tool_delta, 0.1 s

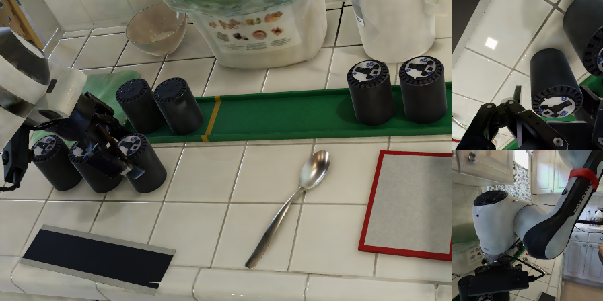R -360 643 657, 34 94 10, -28 -1 96, 76. Camera 708, -23 70 68, 95 31 0

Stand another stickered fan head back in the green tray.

R503505505501501500459
